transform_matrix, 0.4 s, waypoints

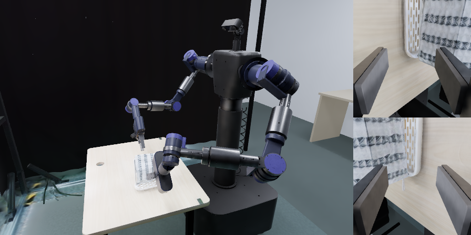R 551 23 164, 0 71 -71, 1 -71 -71, 40. L 546 327 154, -1 -71 -71, 0 -71 71, 40. Camera 746 1147 763, -32 -88 -34, -94 34 0
right matrix: 1.000 0.008 -0.001 0.551 0.006 -0.707 0.708 0.023 0.005 -0.708 -0.707 0.164; gripper: 0.040
left matrix: 1.000 0.005 -0.007 0.546 -0.002 -0.707 -0.707 0.327 -0.009 0.707 -0.707 0.154; gripper: 0.040

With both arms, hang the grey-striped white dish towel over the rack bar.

right matrix: 1.000 0.012 -0.002 0.552 0.010 -0.708 0.706 -0.009 0.007 -0.706 -0.708 0.190
left matrix: 1.000 0.003 -0.007 0.546 -0.003 -0.712 -0.703 0.360 -0.007 0.703 -0.712 0.183
